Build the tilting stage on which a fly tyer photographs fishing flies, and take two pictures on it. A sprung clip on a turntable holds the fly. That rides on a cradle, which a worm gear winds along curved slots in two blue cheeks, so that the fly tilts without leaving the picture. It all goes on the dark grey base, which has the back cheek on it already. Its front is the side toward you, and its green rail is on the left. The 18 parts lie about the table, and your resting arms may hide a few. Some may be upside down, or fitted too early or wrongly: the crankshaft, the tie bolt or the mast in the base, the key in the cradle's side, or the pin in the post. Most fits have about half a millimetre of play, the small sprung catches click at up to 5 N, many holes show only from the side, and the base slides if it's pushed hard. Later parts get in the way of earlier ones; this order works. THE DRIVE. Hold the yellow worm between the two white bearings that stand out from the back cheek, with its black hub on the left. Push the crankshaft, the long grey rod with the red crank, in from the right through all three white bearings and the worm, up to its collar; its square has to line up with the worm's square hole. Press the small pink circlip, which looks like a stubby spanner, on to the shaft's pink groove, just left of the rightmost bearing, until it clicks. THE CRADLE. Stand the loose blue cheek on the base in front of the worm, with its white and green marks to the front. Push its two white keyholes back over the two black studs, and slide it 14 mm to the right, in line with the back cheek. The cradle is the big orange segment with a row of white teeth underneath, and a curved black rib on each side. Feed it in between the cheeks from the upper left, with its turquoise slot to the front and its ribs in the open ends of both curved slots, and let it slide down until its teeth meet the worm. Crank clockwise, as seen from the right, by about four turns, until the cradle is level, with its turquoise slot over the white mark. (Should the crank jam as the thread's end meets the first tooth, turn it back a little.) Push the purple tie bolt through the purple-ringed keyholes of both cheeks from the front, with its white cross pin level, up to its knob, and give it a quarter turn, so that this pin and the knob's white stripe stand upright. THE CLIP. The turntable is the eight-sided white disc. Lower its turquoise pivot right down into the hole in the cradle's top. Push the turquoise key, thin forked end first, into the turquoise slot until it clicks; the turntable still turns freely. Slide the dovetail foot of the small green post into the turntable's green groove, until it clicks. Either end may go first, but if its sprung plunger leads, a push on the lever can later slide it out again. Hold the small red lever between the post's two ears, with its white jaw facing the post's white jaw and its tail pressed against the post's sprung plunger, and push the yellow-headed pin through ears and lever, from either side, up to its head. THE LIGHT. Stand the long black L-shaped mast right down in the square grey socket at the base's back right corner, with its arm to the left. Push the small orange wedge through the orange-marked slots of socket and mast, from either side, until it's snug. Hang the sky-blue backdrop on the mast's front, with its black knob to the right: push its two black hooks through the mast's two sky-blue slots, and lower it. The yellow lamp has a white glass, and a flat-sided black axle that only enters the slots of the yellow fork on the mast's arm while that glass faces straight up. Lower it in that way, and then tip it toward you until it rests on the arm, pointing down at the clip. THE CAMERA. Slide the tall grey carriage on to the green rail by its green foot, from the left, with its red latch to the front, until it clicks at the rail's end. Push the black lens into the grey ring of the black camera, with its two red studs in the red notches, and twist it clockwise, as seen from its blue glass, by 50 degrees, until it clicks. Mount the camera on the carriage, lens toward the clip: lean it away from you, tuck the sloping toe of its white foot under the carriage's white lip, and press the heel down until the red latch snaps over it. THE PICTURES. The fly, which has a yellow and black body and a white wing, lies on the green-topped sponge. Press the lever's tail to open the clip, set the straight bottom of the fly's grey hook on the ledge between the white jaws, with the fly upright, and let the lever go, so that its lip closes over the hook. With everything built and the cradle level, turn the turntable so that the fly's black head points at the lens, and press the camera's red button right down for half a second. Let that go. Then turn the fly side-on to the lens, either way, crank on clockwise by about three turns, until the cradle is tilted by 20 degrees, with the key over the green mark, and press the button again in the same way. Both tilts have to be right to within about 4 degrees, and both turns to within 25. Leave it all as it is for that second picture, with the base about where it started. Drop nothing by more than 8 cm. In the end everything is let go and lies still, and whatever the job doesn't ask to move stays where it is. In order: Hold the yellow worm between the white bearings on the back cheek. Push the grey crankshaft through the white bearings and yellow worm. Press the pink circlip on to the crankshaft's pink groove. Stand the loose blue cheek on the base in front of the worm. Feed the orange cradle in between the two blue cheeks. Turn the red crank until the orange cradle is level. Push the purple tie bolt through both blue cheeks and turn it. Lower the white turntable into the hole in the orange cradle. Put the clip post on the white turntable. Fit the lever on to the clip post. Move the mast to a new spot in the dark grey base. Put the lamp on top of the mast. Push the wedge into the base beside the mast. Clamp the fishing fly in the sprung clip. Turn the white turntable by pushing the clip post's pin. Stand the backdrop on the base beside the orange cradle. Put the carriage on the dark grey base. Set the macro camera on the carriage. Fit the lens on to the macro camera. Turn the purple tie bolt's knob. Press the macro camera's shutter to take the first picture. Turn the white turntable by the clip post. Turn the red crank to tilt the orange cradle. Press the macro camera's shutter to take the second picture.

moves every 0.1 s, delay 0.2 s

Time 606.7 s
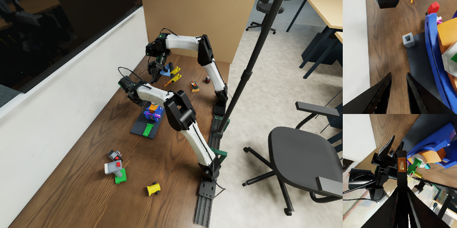C551 R474637417477551417578560516016 L451662413492575565581543460030

R480523518490517475490 L488504508508497491500
R482524516490517474490 L492502502505498494500
R483524515490516474490 L494502497503499497500
R483525515490516474490 L493502497502499498500
R485528514489515475490 L493504496
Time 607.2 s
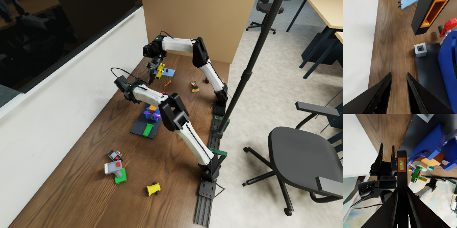C551 R467643423475550417592539495016 L448663418495570571586539467030

R487530513489515474490 L493504496
R490531511490513476490 L494505496
R492529508492510479490 L496503497
R494524506494508484490
R495522506495506488490
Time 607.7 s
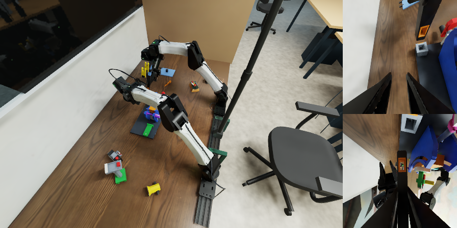C551 R463651426475548416597513478016 L446664417496570572587538468030

R497521504496505490490
R497523504496504491490
R499523503496503491490
R499523503497502492490
R499525503497502493490
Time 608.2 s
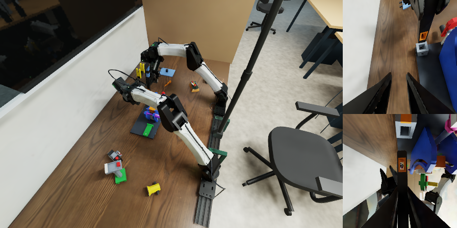C551 R463653426474547416596506474016 L446664417496569572587538468030

R499528503497502493490
R500526503497502493490
R500521503497502493490
R500519503497502494490
R499518503498501494490
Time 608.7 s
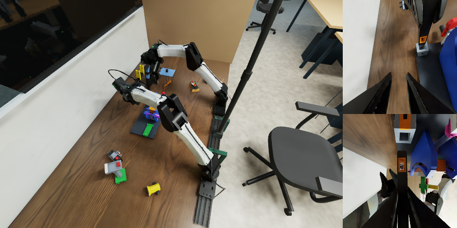C551 R462656426475547416596505474016 L446664417496569572587538468030

R500517503498501494490
R499516504498501495490
R499512503499501496490
R499505503
R499499502
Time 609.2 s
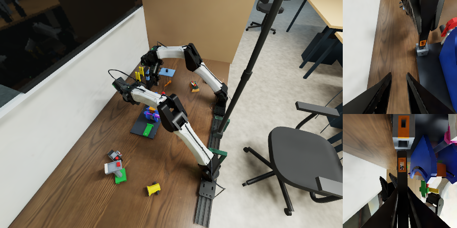C551 R462661427476547415596501473016 L446664417496569572587538468030

R499498502
R500500501
hold
R501502500
R501502500
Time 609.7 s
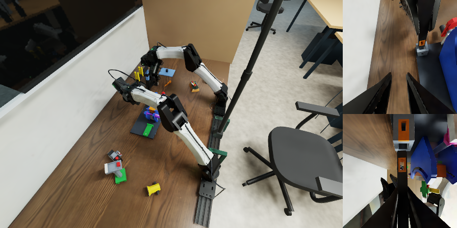C551 R462660427475547415596501473016 L446664417496569572587538468030

R501502500
R501502500
R501502500
R501502500
R501501500 L502500488499499501500
R500500500 L505499476498498501500
L508497460495496500500
L503484453496494503500
L500475452497494505500
L502476452497493504500
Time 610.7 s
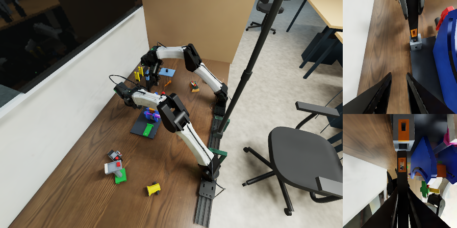C551 R462660427475547415596501473016 L449668408496573569589534469030

L503481452495491502500
L504485451494490501500
L503488464496493501500
R499498500 L504488463495491499509
R499498500 L507489459494489496509
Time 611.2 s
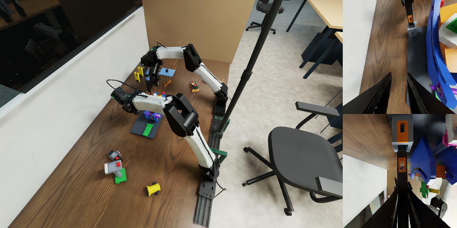C551 R462661427476547415596500473016 L448662391487575564591535477030

L507489452493487495505
L505485449494484495506
L505485449494483494506
L506488456495484494500
L507489456495483493505
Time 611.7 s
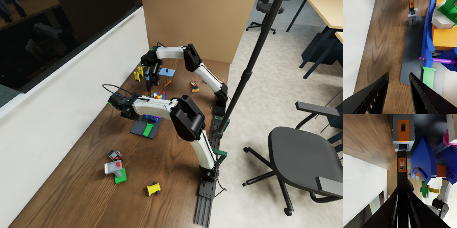C551 R462660427476547415596501473016 L449659375484581556596527489043

L509491454494482492505
L508491461495484493500
L507490460496483493505
L509492457495481491505
L509493464496485493500
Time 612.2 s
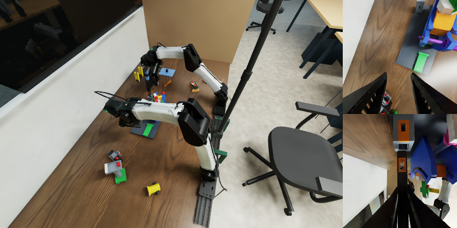C551 R462660427476547415596500473016 L450656361481586548598518506050

L508493463496483494505
L511493460496481492505
L513494454496478489506
L512494452496476489500
L512495454496476490506
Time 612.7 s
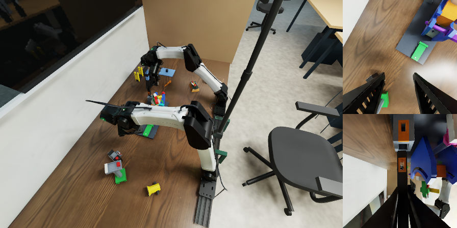C551 R462660427476547415596500473016 L452655346482590539596507528058

L513495455495476490500
L514496456495476490505
L514498457495476490500
L514498458496476491505
L516499459496476491500
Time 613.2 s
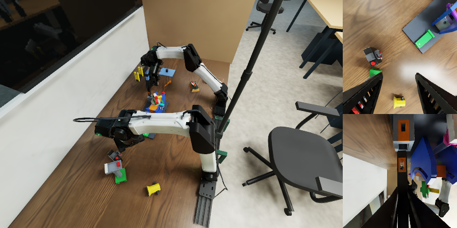C551 R462660427476547415596500473016 L454655329486595529583496555066

L517500459496475491500
L519502461495475490500
R501500500 L519505462495475490500
R501501500 L520506463495475490500
L521507463495475490500
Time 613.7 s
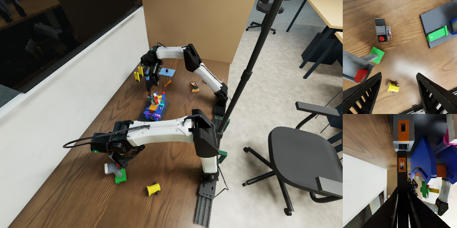C551 R462660427476547415596500473016 L456656314489597522562490578069

R501502500 L521507464495475490500
R501502500 L521508466495475490500
R501503500 L521509467495475490500
R501503500 L522512469495475490500
R502504499 L523514470495475490500
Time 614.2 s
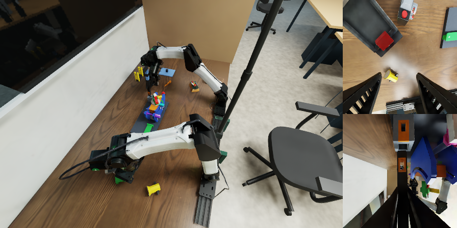C551 R462660427476547415596500473016 L460660301494599515534488593069

R502504499 L523516472494474489500
R502504499499500499490 L522516474494474490500
R501502499 L521519477494474490500
R501503499 L520521478494474490500
R501503499 L519523481493474490500
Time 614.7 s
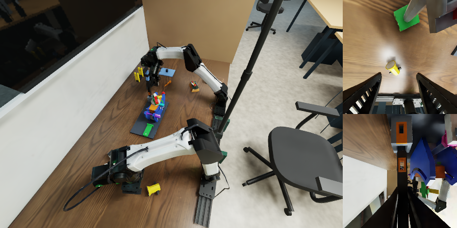C551 R462661427476547415596499473016 L466665291501600509503491600069

R501502499 L519524483493475490500
R501502499 L517520488495481491500
R501502499 L516520491495482491500
L514519493495484492500
L514518494496486492500
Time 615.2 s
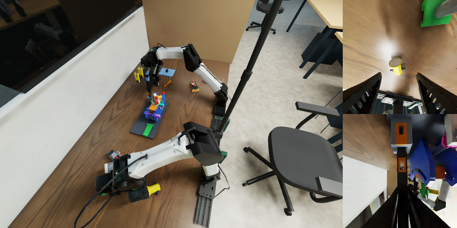C551 R463662427476547415596499473016 L469671286505600505476496597069

R500498500 L513517495496490493500
R500497500 L512516496497494495500
R500497500 L512517497497496495500
R500497500 L513517498498497495500
R500497500 L512516498498497495500
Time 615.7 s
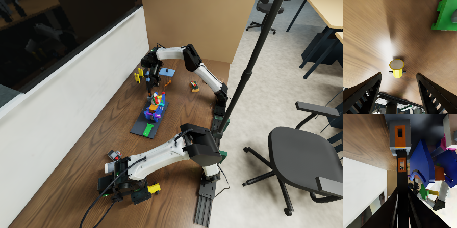C551 R463663427477547415596498473016 L470675285507600504465499594069

R500497500 L512514498498498494500
R500497500 L512511498498499494500
R500497500 L511509498498499495500
R500497500 L511508498498499495500
R500497500 L511508498498499495500
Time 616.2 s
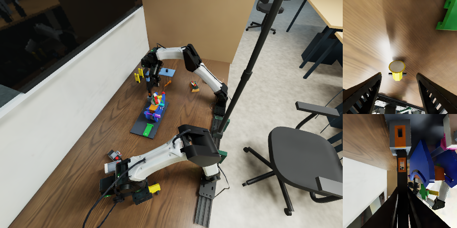C551 R463663427477547415596498473016 L471677285508600503464500593069

R500498500 L511508498498499496500
R500498500 L509506498499500496500
L504503499
R500498500 L502501499
R500498500
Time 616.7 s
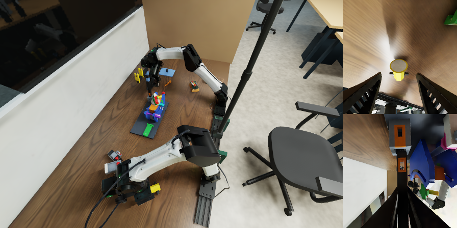C551 R463663427477546415596498473016 L473679285511599502464502593069

R500498500
R500498500
R500498500
R500498500
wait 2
R499499500
hold
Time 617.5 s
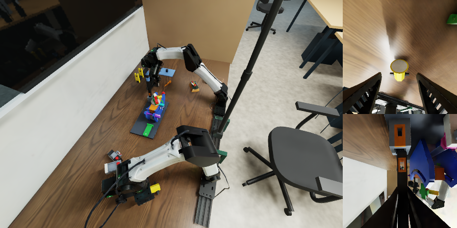C551 R463662427476547415596499473016 L473679285512599502464503593069

R499501501
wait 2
R498502501
R498502501
R498503501
R498503501
R499504500
R499505500
R499506500
R500507500
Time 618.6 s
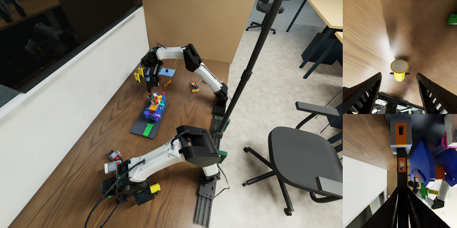C551 R462662427476547415596500473016 L473679285512599502463503593069

R501508500
R501508500
R501509499
R502509499499501497490
R502509499499501497490
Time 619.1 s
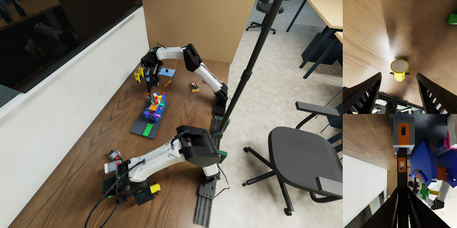C551 R462662427475547415596501473016 L473679285512599502463503593069

R504509499499500496490
R503506499499500496490
R502506499
R502506499
R502506499
R502506499
R502505500
R502505499
R501505500
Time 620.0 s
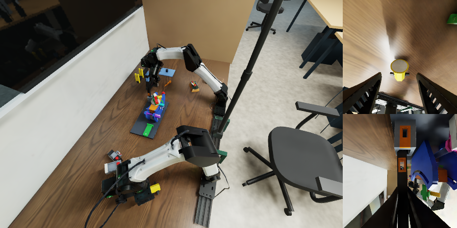C551 R462663427475547415596501472016 L473679285512599502464503593069

R500505500
R500504500
R500504500
R500504501
R500503501
hold
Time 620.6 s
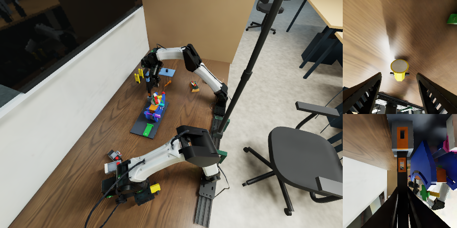C551 R462664427476547415596499472016 L473679285512599502464503593069

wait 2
R500502500500500500505
R500503500
R500505500
R501506500
R501506500
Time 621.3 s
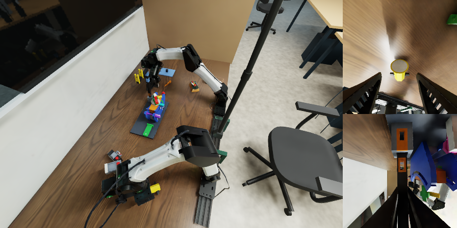C551 R462664427476546415596499472016 L473679285512599502464503593069

R501506500
R500506500
R500507500
R500509500
R501511500
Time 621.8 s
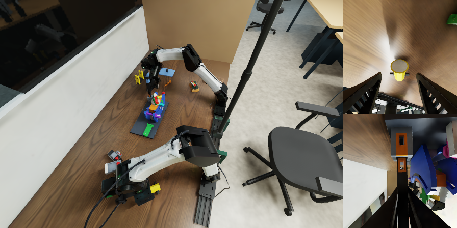C551 R462666427476546415596499472016 L473679285512599502464503593069

R501509500
R501505500
R501503500
R500502500
hold
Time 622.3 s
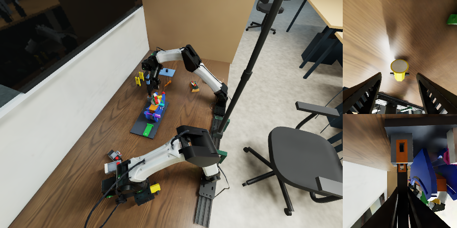C551 R462669427476546415596499472016 L473679285512599502464503593069

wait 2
R500504500500500500508
R500508500
R501507500
R501507500
R500508500
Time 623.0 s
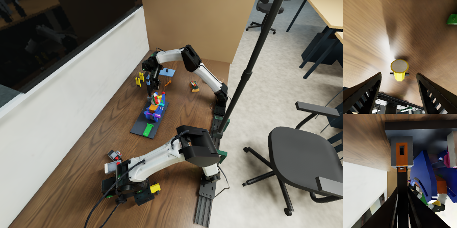C551 R462670427476546415596499472016 L473679285512599502464503593069

R500507500
R501507500
R501506500
R500506501
R500506501
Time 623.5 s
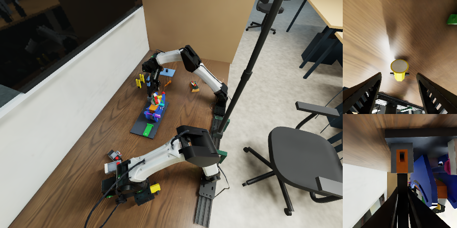C551 R462673427476546415596499472016 L473679285512599502464503593069

R500505501
R500503500
R500502500
hold
hold
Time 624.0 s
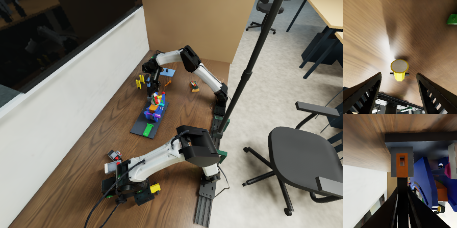C551 R462674427476546415596499472016 L473679285512599502464503593069

hold
R500500501500500500490 L501505500
R500499500 L502511500
R500499500500500500514 L504516501
R500499500500500500513 L508522502
R502496506500500500509 L510524503
R504493512 L510525503501499497500
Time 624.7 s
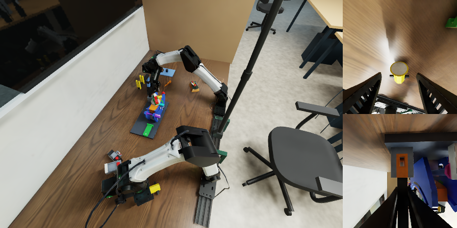C551 R462674427476546415596499472028 L472681285509600501464502593069

R505488522 L510523503501499497500
R504482531502500504500 L510520503501499496500
R505486532505500505500 L509518503500499497500
R504492529507500506500 L509518502500499497500
R509507525512499503500 L510515503501499497500
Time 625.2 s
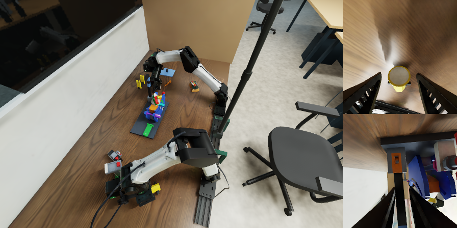C551 R465671433477545414596493471028 L473687285509600501464502593069

R514518523516499499500 L509512503501500496500
R514516518514500498500 L508510503501500497500
R519506523516501498500 L507510502500499497483
R522496528518502499500 L507509502500499497483
R522491530518503499500 L507509502500499497491
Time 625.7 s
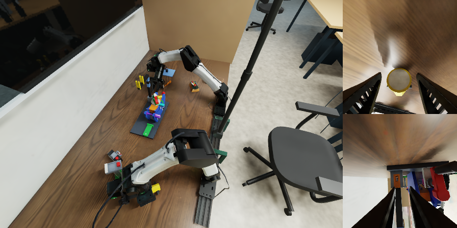C551 R471683440480556420595492471028 L473688285510600501464502593061

R525488534519504498506 L506508502501500498480
R528489536519504497506 L504505502500500499481
R527487534518504497500 L502502502500500499489
R527483537519505496500 L502494501500500499489
R528480538519505496500 L502485501500500499489
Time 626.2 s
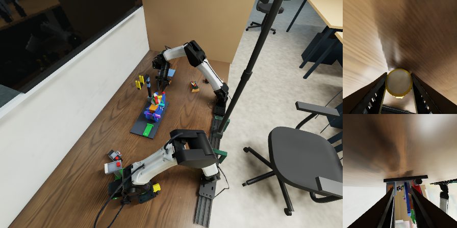C551 R483686451482571432594491466033 L475690285511599502464502593045

R526479537519505496500 L500480501
R525477540519506496506 L496469500
R525477541520507495506 L489459498499500505490
R522478538518507496500 L486457498498500507490
R520479541519509496500 L485457497498500509490
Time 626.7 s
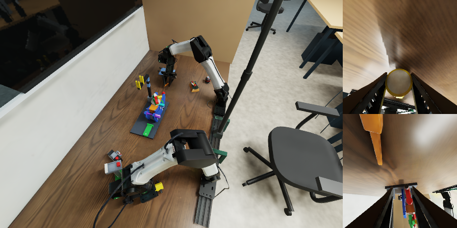C551 R493683464485584447590489458038 L478686286519598504463504593045

R518480544520511495500 L488459498498500508490
R514482537517509496500 L489465498499500507490
R509486536517510496500 L489473498499500507490
R503489535518510497500 L490479498499501507490
R501487530515509498500 L492481498498501506490
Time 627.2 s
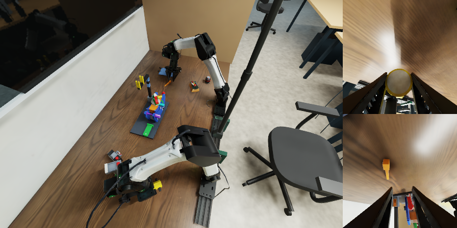C551 R500683476488592462584489447038 L477678286517599503463503593045

R499490524513509498500 L492481498498501506490
R495493521513509499500 L492481498498500506490
R493495518512508499500 L492481499499500506490
R496495512509506499500 L492484499499500506490
R498497508507504499500 L496491499499500503490
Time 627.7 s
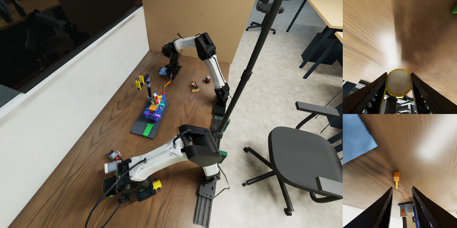C551 R499685484488596476578494438038 L476675285514599502463503593045

R498499504505502499500 L499497500
R498500502504501499500
R497502501504501500500
R497504500503501499500
R498502499
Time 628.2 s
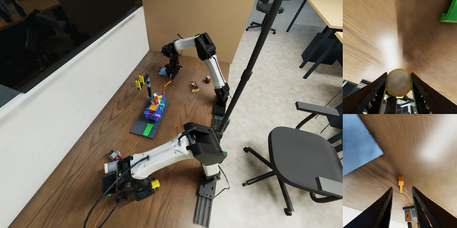C551 R499687486487597480576496435038 L475673285511599502463503593045

R497499499503500499500
R498499500503499499500
R498499500
R498498500
R498498500
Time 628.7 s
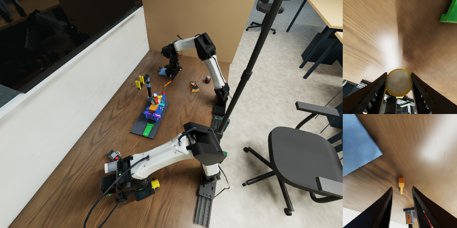C551 R499687486488597480575496435038 L475673285511599502463503593045

R498498500
R499498501
R499498501
R500498501
R499498501
